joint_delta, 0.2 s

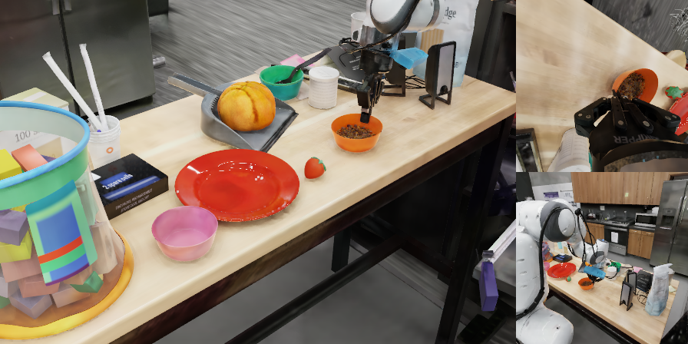R joints 1 3 6 -137 21 137 -20, 477 99 47, -7 23 -97, -18 95 24, 3. Camera -157 1220 721, 55 -63 -55, -75 -66 0

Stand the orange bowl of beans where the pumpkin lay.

R503499502493507518498497
